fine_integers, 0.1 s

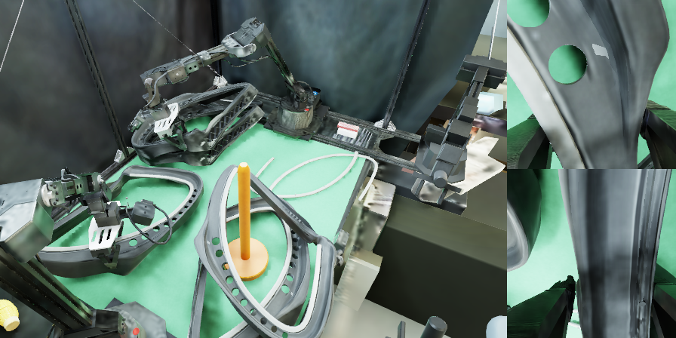R 214 -74 108, -29 -9 -95, 46 -89 -6, 44. L 160 305 39, -10 12 -99, -64 76 15, 55. Camera -335 523 723, 34 -65 -68, -89 -47 1
21432,-7383,10767,29999,7370,-4715,4420,15963,30464,3901,10542,-28966,-2204,5513

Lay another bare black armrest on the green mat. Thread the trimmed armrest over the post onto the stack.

21236,-7380,10343,29805,7459,-4901,0,16066,30510,4264,10543,-28966,-2203,1457
